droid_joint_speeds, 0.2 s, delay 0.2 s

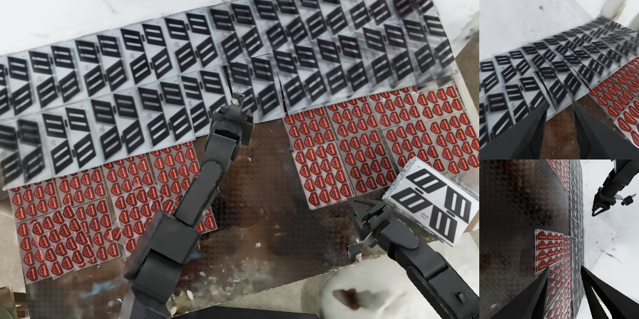R joints -33 60 61 -98 23 10 -9, 443 -223 111, 60 66 -45, 45 18 88, 49. L joints 42 -4 -31 64 21 12 -45, 663 73 137, 80 -19 -58, -24 -97 -1, 39. Camera 178 34 1373, 28 2 -96, 8 -100 0

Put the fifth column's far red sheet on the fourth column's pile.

[0.00, 0.00, 0.00, 0.00, 0.00, 0.00, 0.00, 0.50, 0.00, 0.00, 0.00, 0.00, 0.00, 0.00, 0.00, 0.60]
